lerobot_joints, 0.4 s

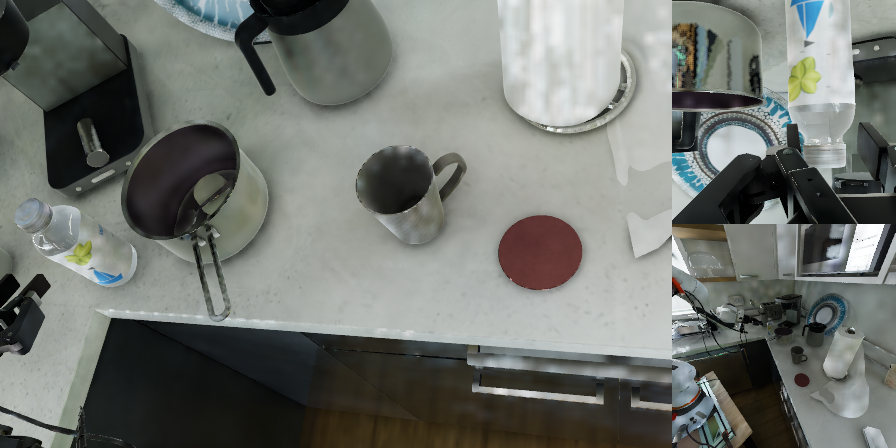R joints 29 0 -2 -131 -94 134 124, 616 160 159, 81 -39 -44, 44 90 1, 42. Camera 168 -322 701, 53 17 -83, -28 -89 -35
{"j1.pos": 28.6, "j2.pos": 0.4, "j3.pos": -2.2, "j4.pos": -130.5, "j5.pos": -93.9, "j6.pos": 134.3, "j7.pos": 123.9, "grip.pos": 49}

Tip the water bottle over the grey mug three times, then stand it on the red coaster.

{"j1.pos": 27.7, "j2.pos": 3.4, "j3.pos": -2.6, "j4.pos": -134.0, "j5.pos": -110.8, "j6.pos": 135.7, "j7.pos": 137.1, "grip.pos": 48}
